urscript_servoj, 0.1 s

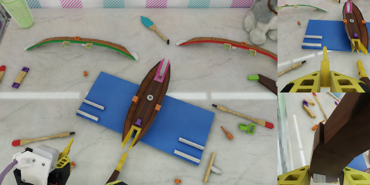R joints 99 104 35 35 49 -21, 64 94 78, 66 66 -36, 66 -28 69, 32. L joints -102 34 30 -73 -60 -74, 126 192 169, 82 -29 -49, -33 -94 0, 10. Camera 12 2 714, 46 3 -89, 1 -100 -2
servoj([1.7365, 1.8215, 0.6188, 0.6120, 0.8499, -0.3666]) # right
rq_move(166) # right
servoj([-1.7770, 0.5873, 0.5304, -1.2752, -1.0505, -1.2948]) # left
rq_move(227) # left

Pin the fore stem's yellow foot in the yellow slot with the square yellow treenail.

servoj([1.6856, 1.8117, 0.5707, 0.7048, 0.7907, -0.4223]) # right
rq_move(255) # right
rq_move(255) # left
